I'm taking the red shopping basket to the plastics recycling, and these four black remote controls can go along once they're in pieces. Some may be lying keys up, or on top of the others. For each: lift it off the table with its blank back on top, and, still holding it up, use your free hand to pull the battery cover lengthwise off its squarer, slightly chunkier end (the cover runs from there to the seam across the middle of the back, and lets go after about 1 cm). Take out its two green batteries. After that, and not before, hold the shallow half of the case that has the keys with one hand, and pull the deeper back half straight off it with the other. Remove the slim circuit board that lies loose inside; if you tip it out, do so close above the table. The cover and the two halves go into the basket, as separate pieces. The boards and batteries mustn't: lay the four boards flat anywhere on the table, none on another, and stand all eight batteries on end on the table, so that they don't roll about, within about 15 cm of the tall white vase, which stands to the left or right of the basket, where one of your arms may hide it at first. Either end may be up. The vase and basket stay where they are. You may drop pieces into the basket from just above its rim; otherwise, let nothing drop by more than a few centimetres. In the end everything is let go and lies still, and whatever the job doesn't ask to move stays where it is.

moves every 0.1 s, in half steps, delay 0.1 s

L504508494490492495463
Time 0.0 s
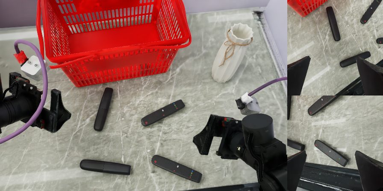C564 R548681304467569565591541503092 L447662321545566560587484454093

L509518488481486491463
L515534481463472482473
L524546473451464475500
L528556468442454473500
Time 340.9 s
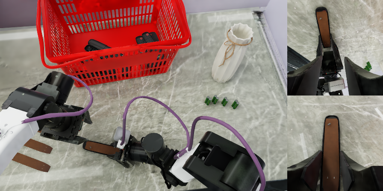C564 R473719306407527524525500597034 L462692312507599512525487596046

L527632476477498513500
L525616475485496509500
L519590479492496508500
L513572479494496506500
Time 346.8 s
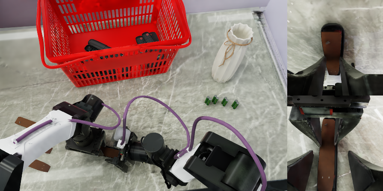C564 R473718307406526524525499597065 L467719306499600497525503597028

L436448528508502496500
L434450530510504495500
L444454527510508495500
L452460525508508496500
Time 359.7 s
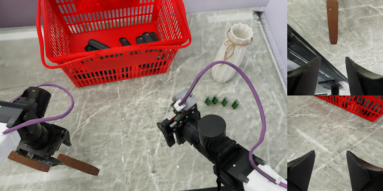C564 R518681321440536572577500564059 L445693297500600500535500594050

R494518498494498496500
R496518500494500496500
R496516500494500496500
R498510500
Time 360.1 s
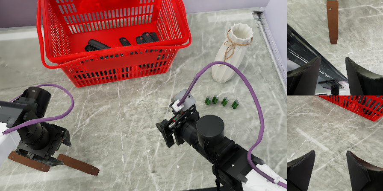C564 R517682320440537571577500564059 L445693297500600500535500594050

hold
hold
hold
R500496502
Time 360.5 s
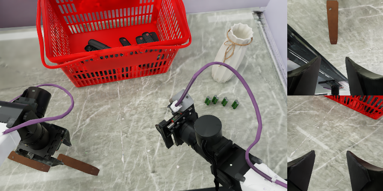C564 R517684320441539571576500565059 L445693297500600500535500594050

R500494502
R500492504
R498490504
R498492504
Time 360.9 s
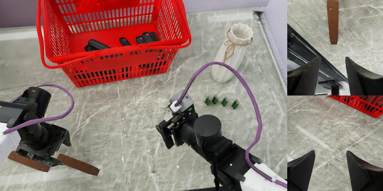C564 R517684320441540570576500565059 L445693297500600500535500594050

R500494504
hold
hold
hold
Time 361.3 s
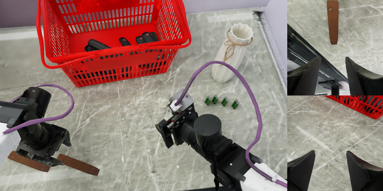C564 R517683320441539570576500565059 L445693297500600500535500594050

hold
hold
hold
hold
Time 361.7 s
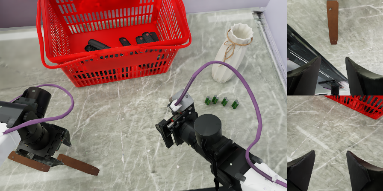C564 R517683320441539570576500565059 L445693297500600500535500594050

hold
hold
hold
hold
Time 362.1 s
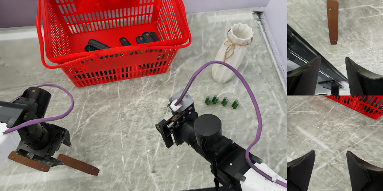C564 R517683320441539570576500565059 L445693297500600500535500594050

hold
hold
